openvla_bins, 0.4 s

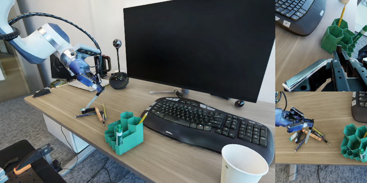R -158 -9 622, 69 69 -20, -34 7 -94, 12. Camera 388, -4 -92 -38

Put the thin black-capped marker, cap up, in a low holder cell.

144 132 86 124 182 104 1
